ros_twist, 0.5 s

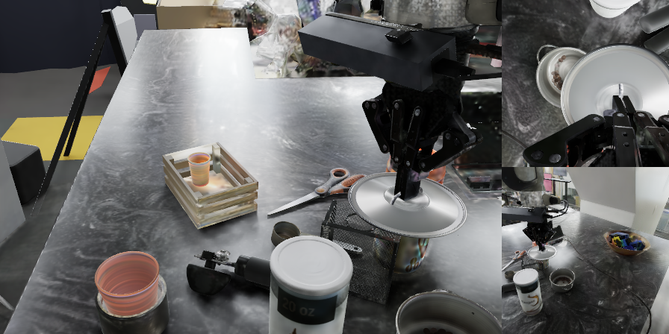R 609 90 213, 1 -7 -100, -32 95 -7, 3. Camera 353 -280 494, 20 83 -52, 97 -23 0

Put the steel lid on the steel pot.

twist: {linear: {x: 0.052, y: -0.056, z: -0.076}, angular: {x: 0.01, y: -0.01, z: 0.01}}
gripper: {position: 0.000}
